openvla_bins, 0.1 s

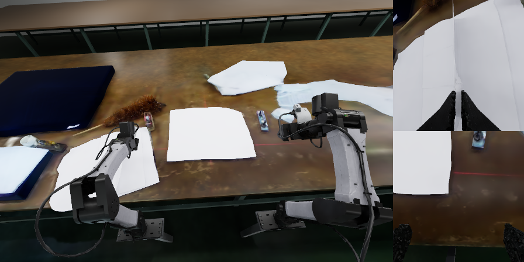R 409 14 663, -2 18 98, 100 -6 3, 94. L -390 67 842, -49 5 87, 86 19 48, 8. Camera 857, -3 -62 -78

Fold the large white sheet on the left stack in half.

128 128 128 128 128 128 255 137 135 141 128 128 128 0
